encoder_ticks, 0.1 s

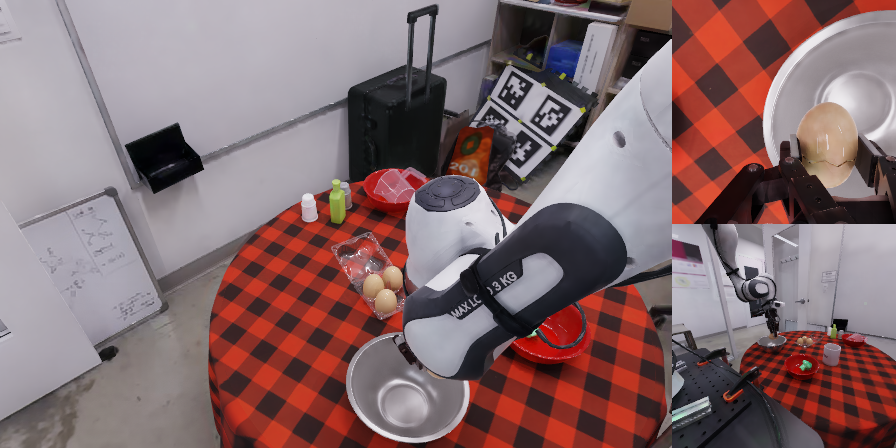R joints 47 39 -29 -125 30 155 17, 521 115 122, 0 -10 -99, 37 93 -9, 43. Camera 302 505 750, 58 -51 -63, -69 -72 -4
2583,2490,1715,621,2393,3817,2236,43

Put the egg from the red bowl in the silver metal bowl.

2573,2499,1748,659,2432,3794,2271,3
